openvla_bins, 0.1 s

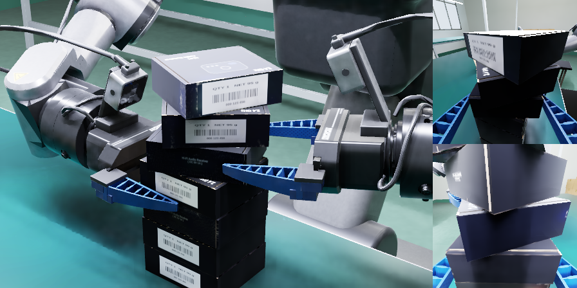R -19 47 754, 79 32 -53, -62 33 -72, 100. L 34 6 711, -96 -5 28, 28 -39 88, 101. Camera 465, 1 -91 -42

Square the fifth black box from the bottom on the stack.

128 128 128 128 128 128 255 127 128 128 128 128 128 255
